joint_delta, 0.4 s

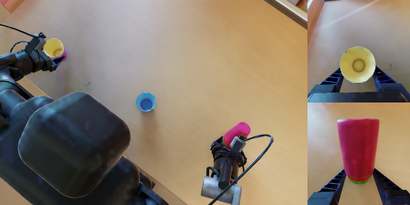R joints 10 -54 17 -103 -31 26 -71, 353 -362 38, 69 12 -72, 16 -99 -1, 74. L joints 51 54 3 -119 45 7 89, 217 407 95, 73 -8 -67, -11 -99 0, 71. Camera 143 -139 1253, 12 10 -99, 61 -80 0

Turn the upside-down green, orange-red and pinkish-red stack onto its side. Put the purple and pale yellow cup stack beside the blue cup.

R351321652518240550361487 L448461472439451584521489
